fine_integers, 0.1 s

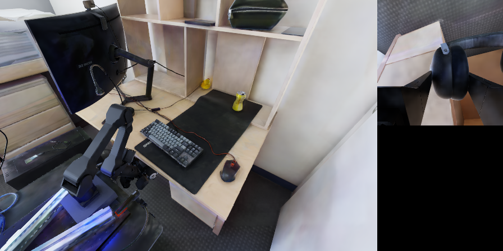R 254 6 -155, 56 -11 -82, 32 95 9, 45. Camera -6 -467 618, 63 42 -65, 56 -83 0
25444,598,-15472,4399,24972,-188,4504

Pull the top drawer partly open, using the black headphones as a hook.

28174,2786,-14674,2242,24247,-94,195
